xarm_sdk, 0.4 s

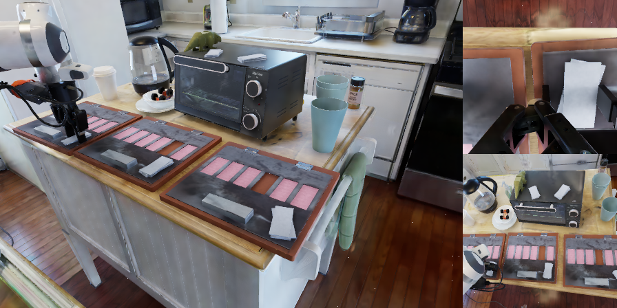R 382 226 25, -4 0 -100, 4 100 0, 53. Camera 1 -567 410, 71 47 -52, 54 -84 -3
arm.set_servo_cartesian([381.8, 226.1, 25.1, -179.8, -2.1, 177.9])
arm.set_gripper_position(514)

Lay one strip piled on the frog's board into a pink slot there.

arm.set_servo_cartesian([388.7, 233.3, 31.2, -180.0, -0.1, 177.3])
arm.set_gripper_position(512)
